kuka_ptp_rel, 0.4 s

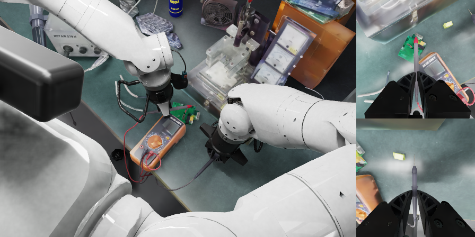R joints 3 -55 -48 -99 172 15 -40, 312 -131 53, -13 12 -98, -23 -97 -9, 10. L joints -3 -65 38 -99 -126 38 32, 369 62 80, 9 -7 -99, -70 -72 -1, 10. Camera -3 -201 860, 41 24 -88, 50 -86 0

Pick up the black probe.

R: PTP_REL {A1 -5.06, A2 3.17, A3 6.42, A4 -3.41, A5 -1.87, A6 -11.17, A7 -7.26}
R: GRIP(0.0)
L: PTP_REL {A1 1.62, A2 6.75, A3 0.24, A4 -8.58, A5 -7.13, A6 -15.47, A7 12.40}
L: GRIP(0.0)
